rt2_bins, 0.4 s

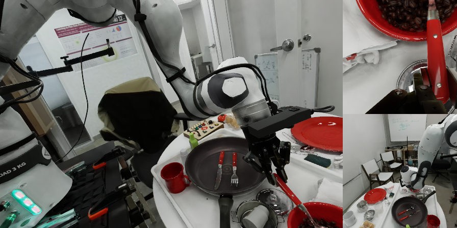R 555 -230 106, -8 -41 -91, -97 23 -2, 18. Camera 244 -473 498, 30 89 -35, 87 -40 -28

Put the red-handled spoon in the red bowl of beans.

0 131 121 122 127 129 128 255
